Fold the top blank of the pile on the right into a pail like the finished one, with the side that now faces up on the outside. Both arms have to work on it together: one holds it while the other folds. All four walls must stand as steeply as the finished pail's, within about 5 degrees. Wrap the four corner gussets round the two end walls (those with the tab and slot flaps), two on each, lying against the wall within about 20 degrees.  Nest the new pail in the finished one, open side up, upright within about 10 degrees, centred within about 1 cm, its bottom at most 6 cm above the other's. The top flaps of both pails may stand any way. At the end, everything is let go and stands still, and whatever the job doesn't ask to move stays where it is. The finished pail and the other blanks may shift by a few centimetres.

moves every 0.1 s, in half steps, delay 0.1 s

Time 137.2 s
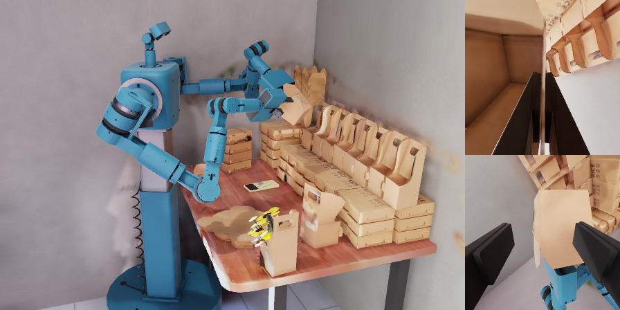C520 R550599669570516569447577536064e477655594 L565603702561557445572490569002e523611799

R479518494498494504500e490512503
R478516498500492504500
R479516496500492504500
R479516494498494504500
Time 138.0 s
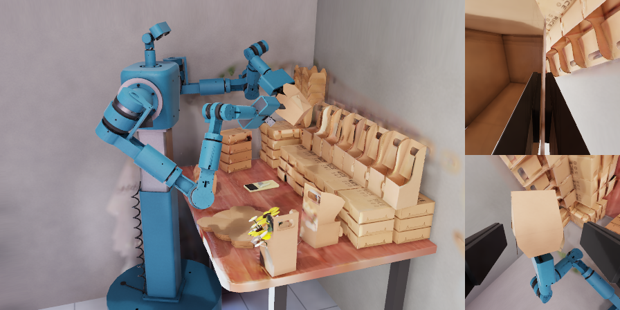C520 R541607667561521576439574529072e472659590 L565603702561557445572490569002e523611799

R479516494500492504500
R477516496498494504500
R479516494498494504500
R479516494500494504500
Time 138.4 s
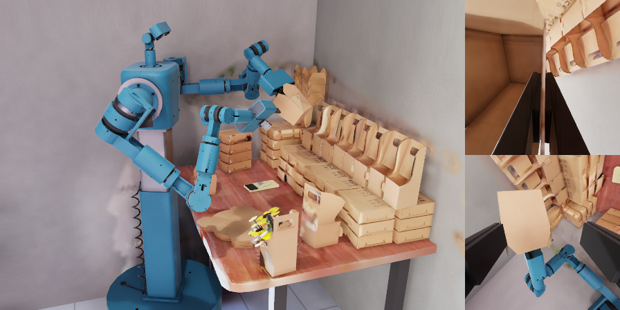C520 R536610666556523580435572525072e470661588 L565603702561557445572490569002e523611799

R479516494500494504500
R479518494498492504500
R479516494498494504500
R490508497e495508507
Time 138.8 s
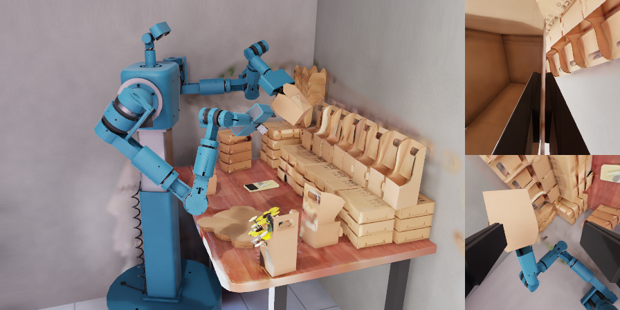C520 R531614665551525582432570521072e467662585 L565603702561557445572490569002e523611799

R490510497500496502500e493508507
R479514496500492504500
R479516494501492506500
R479516494500494504500
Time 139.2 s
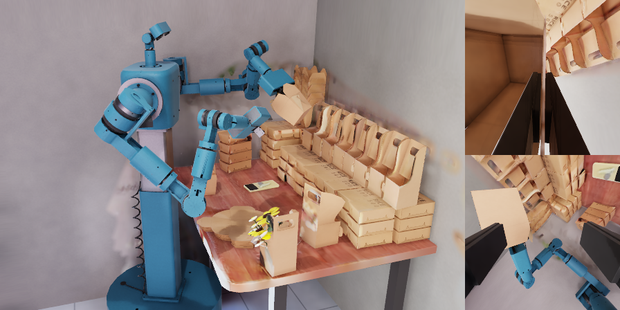C520 R527616665547526585429568518072e465664585 L565603702561557445572490569002e523611799

R479518494498494504500
R479518494498494504500
R479516494500494504500
R479516494500492504500
